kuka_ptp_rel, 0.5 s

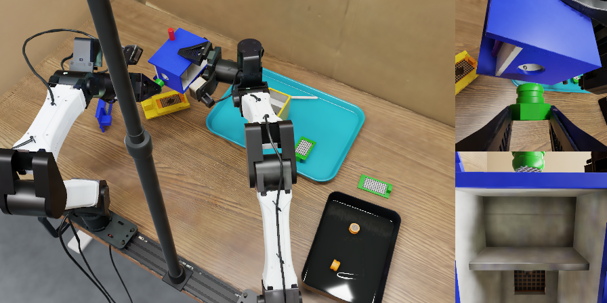R joints 36 140 111 26 -65 -97, 400 239 244, -20 98 -2, -8 0 100, 70. L joints 24 58 48 -37 40 -2, 290 262 240, 74 -38 -56, -7 -87 49, 31. Camera -259 -285 1067, 48 29 -83, 51 -86 -1

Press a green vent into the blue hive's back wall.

R: GRIP(28.4)
L: PTP_REL {A1 -1.57, A2 2.21, A3 1.02, A4 2.19, A5 -1.08, A6 -1.43}
L: GRIP(0.0)
